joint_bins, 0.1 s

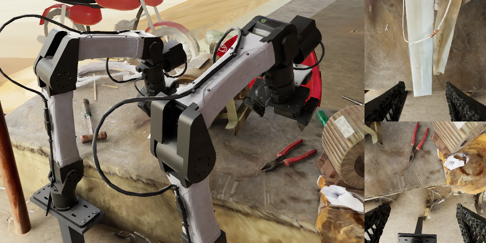R joints -12 78 99 -85 -7 -11, 274 -249 301, 45 2 -89, 1 -100 -2, 94. L joints -15 94 81 -66 -5 -28, 327 138 145, 20 3 -98, 23 -97 1, 58. Camera -459 -501 757, 69 49 -53, 58 -82 0

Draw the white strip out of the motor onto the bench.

128 128 128 128 128 128 255 128 129 128 128 128 129 158
